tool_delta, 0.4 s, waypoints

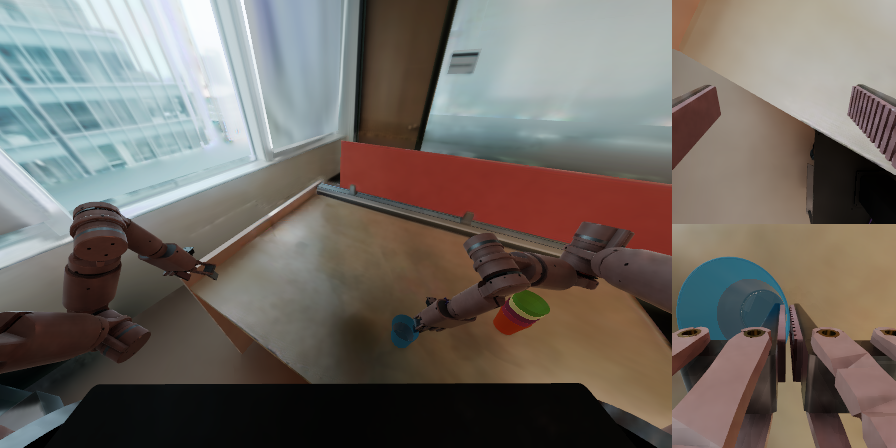R 246 592 259, -13 97 21, 99 14 -3, 3. L -435 513 383, 2 96 29, 100 -2 1, 81. Base. Camera 675, 0 61 80, 100 0 0

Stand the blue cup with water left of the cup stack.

R500501480500500498497 L500500500 B500500499
